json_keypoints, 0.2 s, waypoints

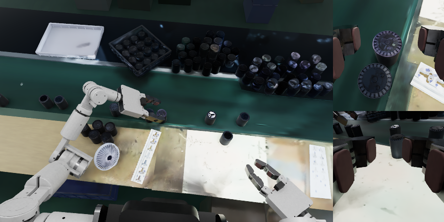R 368 -424 152, 78 56 -29, 53 -83 -18, 52. L 657 70 111, 20 -68 -71, -97 -26 -2, 102. Camera 19 -8 1278, 48 3 -88, 8 -100 1
{"right": {"points": [274.6, -490.8, 186.8, 349.0, -393.9, 158.9, 387.1, -453.7, 145.8]}, "left": {"points": [633.2, 151.1, 196.1, 597.9, 53.9, 109.9, 715.7, 85.7, 112.1]}}

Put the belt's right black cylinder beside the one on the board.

{"right": {"points": [274.5, -490.8, 186.8, 347.9, -392.3, 159.2, 388.0, -455.3, 145.4]}, "left": {"points": [633.3, 151.1, 196.2, 598.0, 53.9, 110.0, 715.7, 85.7, 112.3]}}
